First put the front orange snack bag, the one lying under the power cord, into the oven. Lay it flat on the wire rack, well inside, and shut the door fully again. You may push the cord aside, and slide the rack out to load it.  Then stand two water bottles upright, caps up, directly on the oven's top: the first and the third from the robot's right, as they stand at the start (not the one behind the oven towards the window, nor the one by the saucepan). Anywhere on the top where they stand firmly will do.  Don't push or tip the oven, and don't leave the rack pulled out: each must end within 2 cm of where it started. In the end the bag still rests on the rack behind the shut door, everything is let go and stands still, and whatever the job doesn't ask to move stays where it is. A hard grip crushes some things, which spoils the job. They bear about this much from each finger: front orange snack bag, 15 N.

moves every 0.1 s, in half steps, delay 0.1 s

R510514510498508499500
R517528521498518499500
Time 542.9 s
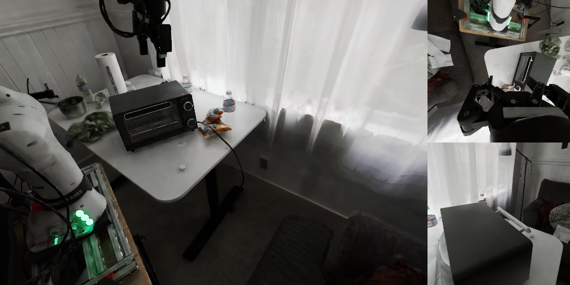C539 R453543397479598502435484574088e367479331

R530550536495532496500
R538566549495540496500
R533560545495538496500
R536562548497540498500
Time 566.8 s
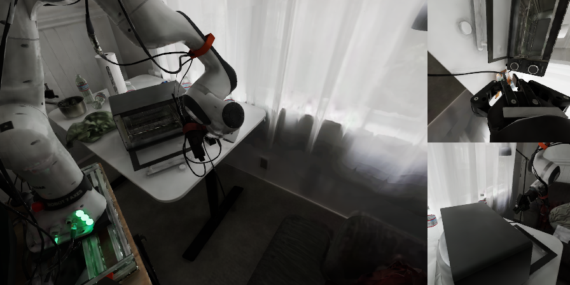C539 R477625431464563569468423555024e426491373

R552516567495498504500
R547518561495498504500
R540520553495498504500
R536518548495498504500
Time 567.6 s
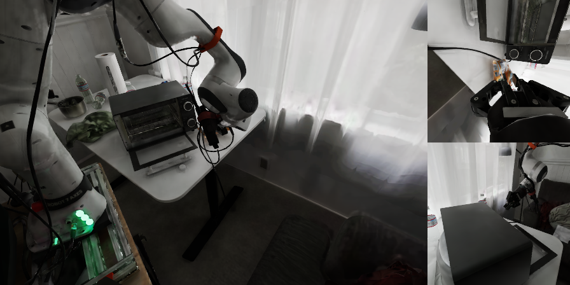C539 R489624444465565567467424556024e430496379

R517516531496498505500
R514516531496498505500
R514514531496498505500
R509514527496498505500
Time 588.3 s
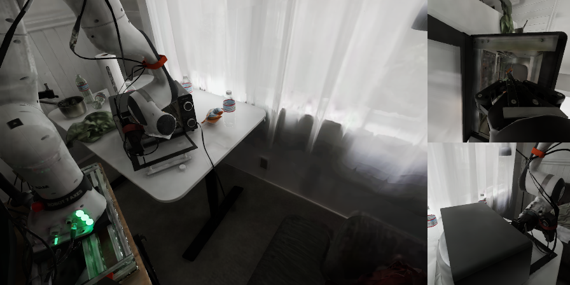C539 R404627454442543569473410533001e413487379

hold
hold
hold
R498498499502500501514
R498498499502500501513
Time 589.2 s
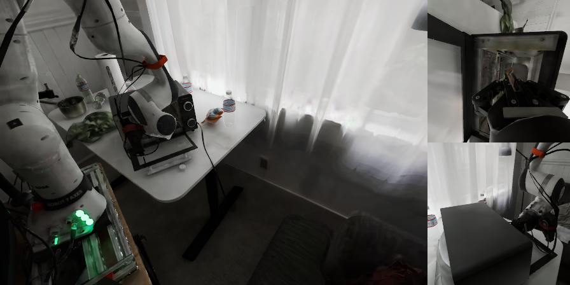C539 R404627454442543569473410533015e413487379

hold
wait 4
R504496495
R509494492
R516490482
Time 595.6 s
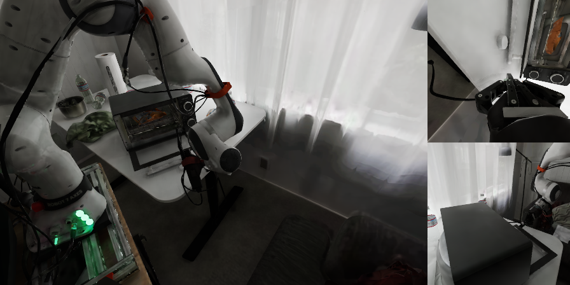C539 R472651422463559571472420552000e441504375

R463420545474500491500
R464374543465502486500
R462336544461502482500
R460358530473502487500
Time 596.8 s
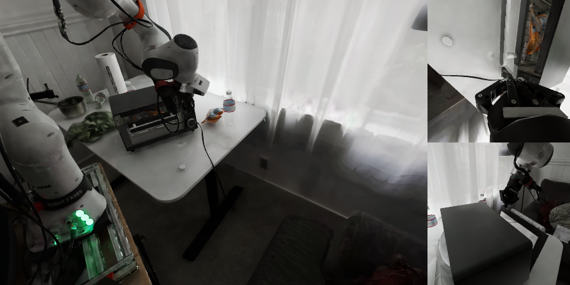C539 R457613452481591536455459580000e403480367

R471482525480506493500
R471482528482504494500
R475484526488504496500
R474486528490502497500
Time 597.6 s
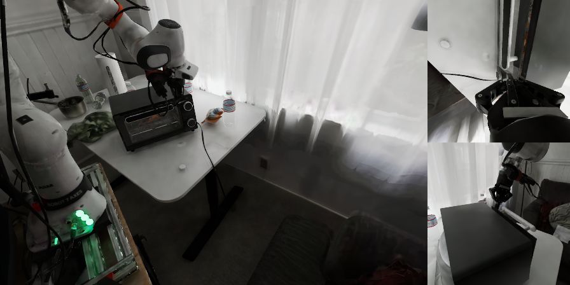C539 R451609460487596526454472584000e400479368

R487498517491502498500
R488500516491502498500
R489502512490502500500
R491502506492502501500
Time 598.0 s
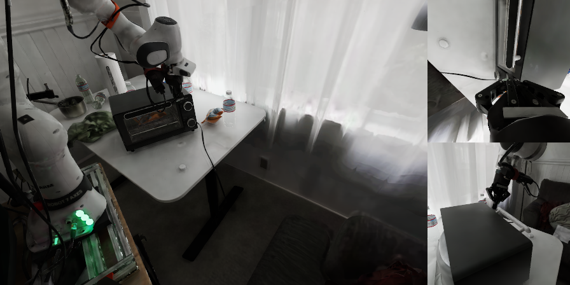C539 R450608463489597524454474585000e400479369

R493502502492502501500
R494502498493502502500
R494502495493502502500
R494502495493502502500
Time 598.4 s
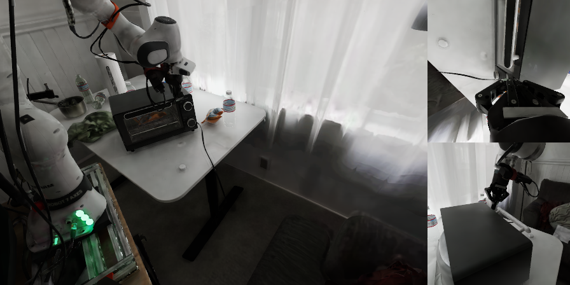C539 R449609464490597523454475585000e400480369

R495500496
hold
hold
hold
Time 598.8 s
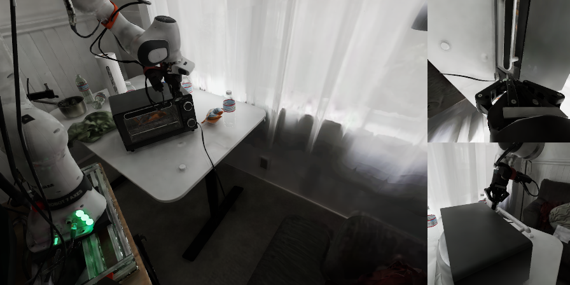C539 R448609464489597520455477586000e400480370

hold
hold
hold
hold
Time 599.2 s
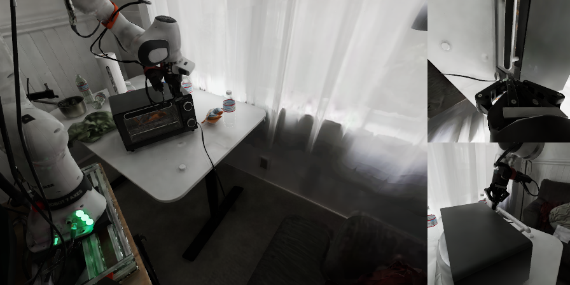C539 R449609463489597520455477586000e400480370

hold
R500480500495500496500
R500460500492500494500
R487428510484500491500
R473404519481500488500
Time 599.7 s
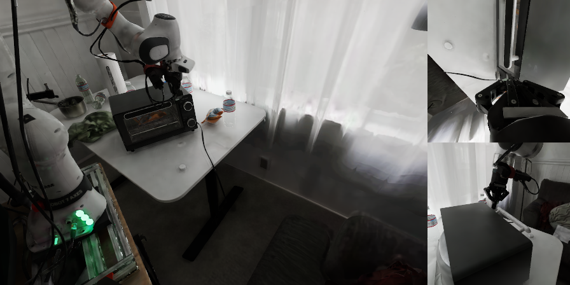C539 R449607463491598516454481587000e399480369

R450416535484500491500
R432442549492502494500
R426470554
R422492556497502498540
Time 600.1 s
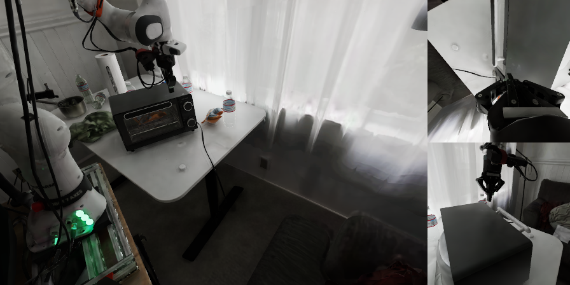C539 R443596469495599509453490588000e397479368

R425500559496500499540
R427504563496500499540
R429506567496500499537
R428506568497500500528
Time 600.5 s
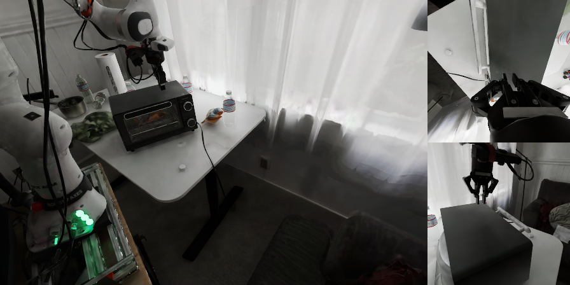C539 R431595477497600508453492588027e395479371

R428504568497500500518
R427504570497500500508
R427504570
R427504570497500500500
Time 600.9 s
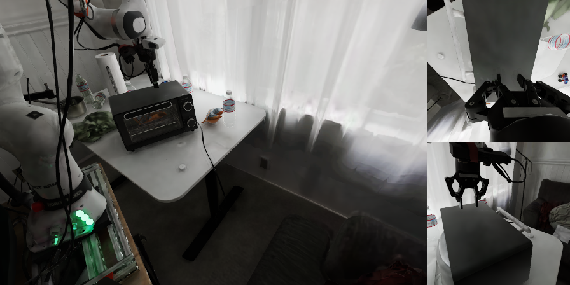C539 R421596487497600506453493588050e395481377

R425504571
R425504571496500499500
R425504571
R424504573
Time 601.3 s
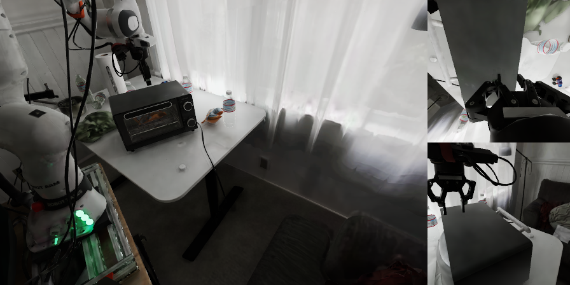C539 R410596496498600505453495588050e394484383

R423504575
R424502573497500500500
R423502572
R421502573497500500500
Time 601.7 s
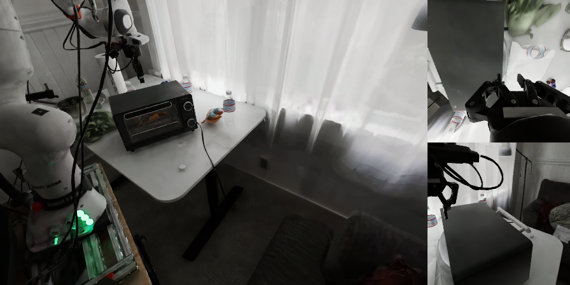C539 R399596506499600504453496588050e393488391

R421502573
R422504576497500500500
R422504576
R426504574496500502500
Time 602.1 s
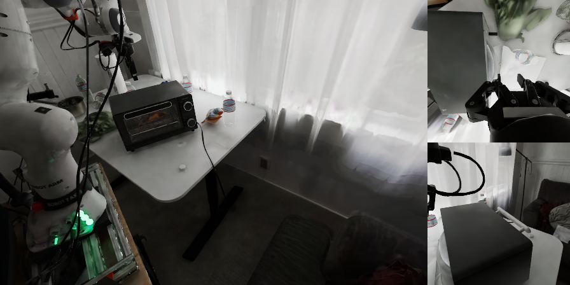C539 R388596515500600503453498588050e390493399

R442502559
R451502551
R458500546
R461500541
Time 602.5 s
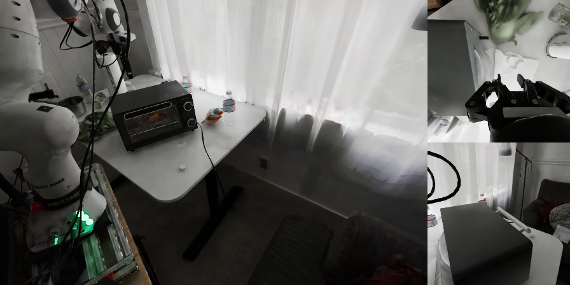C539 R380597522501600501453500588050e388499406

R462498536
R464498530499500502500
R468498526
R472498524
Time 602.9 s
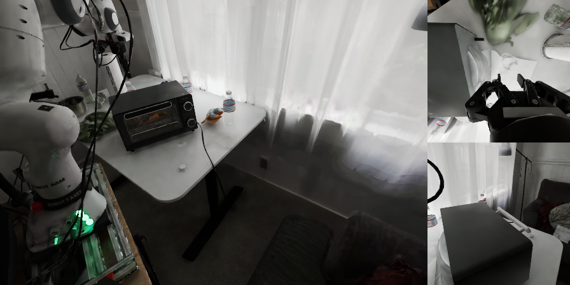C539 R376597526501600501453500588050e386503409

R473498522
R474498521
R475498519
R479498514
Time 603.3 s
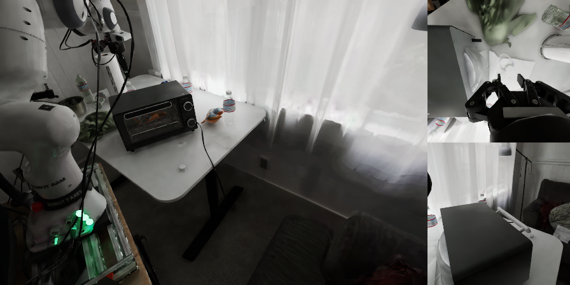C539 R373597529502600500453501588050e385505411

R484496511
R487496507
R489496504
R489496504
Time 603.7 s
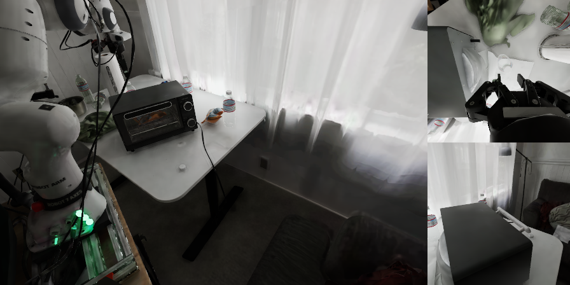C539 R372598530502600500453501588050e385507412

R490496503
R490498503
R492498501
R494500501
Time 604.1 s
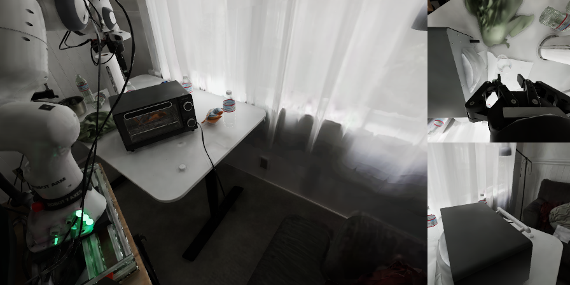C539 R371597530501600500453500588050e385507413

hold
hold
hold
hold
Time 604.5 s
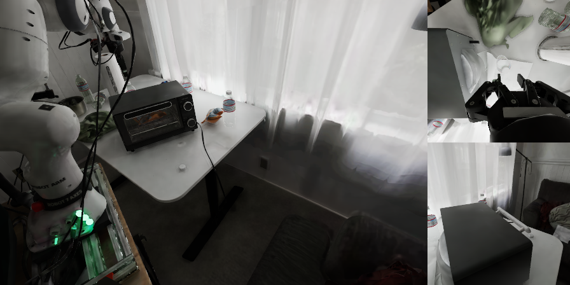C539 R371597531501600500453500588050e385507413

hold
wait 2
R498512499
R500524497
R500540497
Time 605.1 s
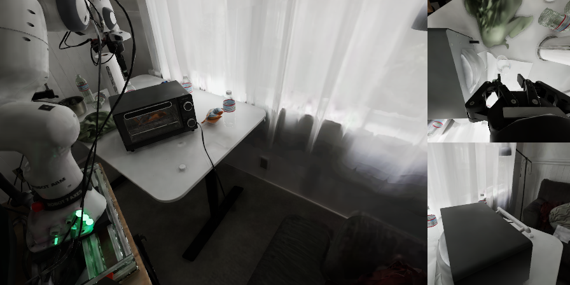C539 R371598530500600500453500588050e385507413

R500548497
R500550500
R502538501
R503530500
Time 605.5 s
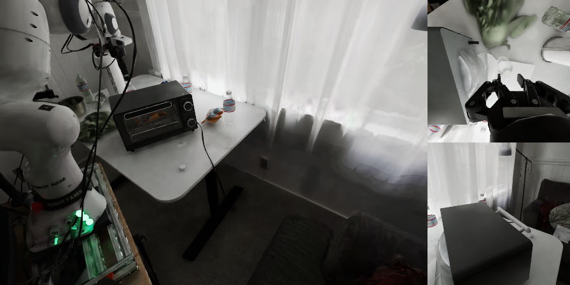C539 R371604530500600499453501588050e385509414

R503524500
R504522498
R504522498
R504524498
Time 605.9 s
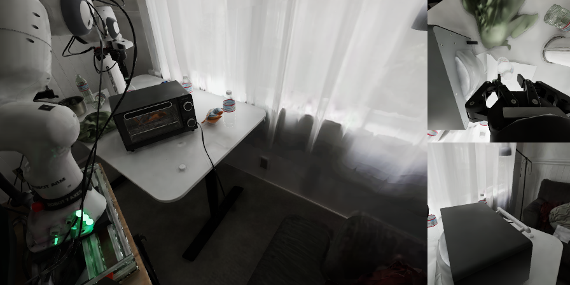C539 R370607530500600499453501588050e385510415

R506524499
R506522499
R506516499
R504510501
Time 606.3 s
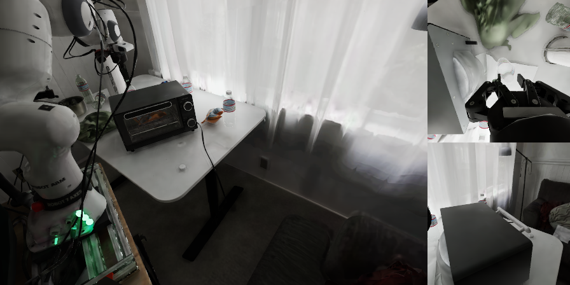C539 R370610530499600498453501588050e385511416

R504506501
R504504501
R504504501
R504504501
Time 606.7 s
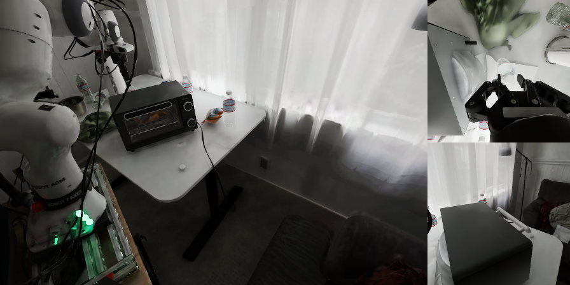C539 R370611530499600499453501588050e385511416

R506502499
R508500496
R508496496
R506494495
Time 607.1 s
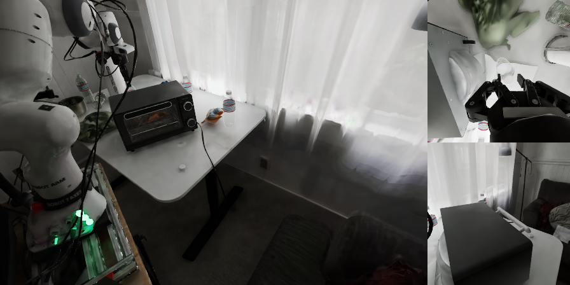C539 R370612530499600500453500588050e386511416

R502492494
R501492496
R500494497
hold
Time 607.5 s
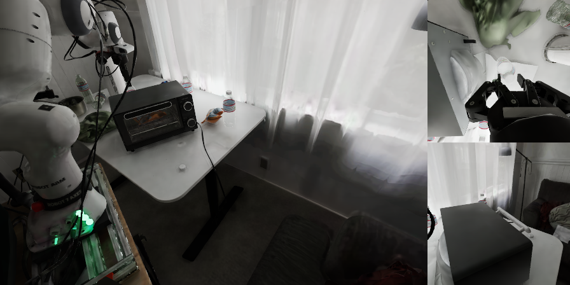C539 R371611530500600500453499588050e386510415

hold
hold
hold
hold
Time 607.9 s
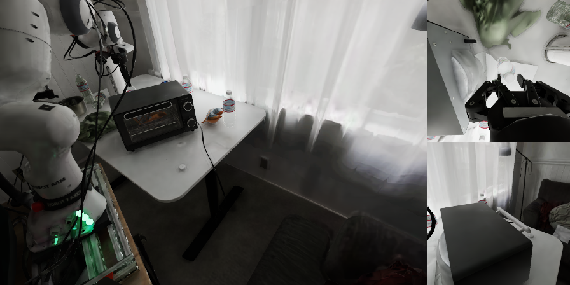C539 R371611530500600500453500588050e385510415

hold
R499502502499500502460
R499502502499500502460
R499502502499500502460
